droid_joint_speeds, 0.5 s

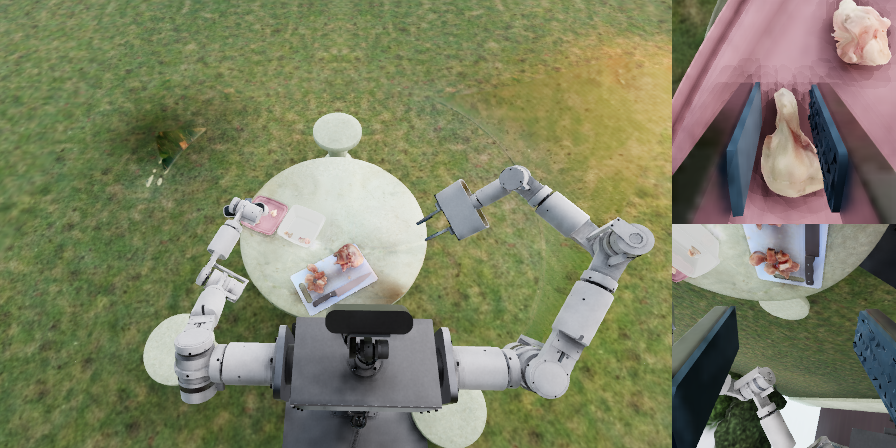R joints 23 59 -17 -73 -30 -72 -87, 435 -216 344, -13 68 -72, -88 -42 -24, 51. L joints -134 -80 124 -54 -17 67 -29, 683 449 29, 43 4 -90, 11 -99 1, 21. Camera -121 42 1355, 50 3 -87, 2 -100 -2

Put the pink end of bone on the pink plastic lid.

[0.00, 0.00, 0.00, 0.00, 0.00, 0.00, 0.00, 0.47, -0.02, 0.01, 0.00, -0.08, -0.01, 0.09, -0.01, 0.77]
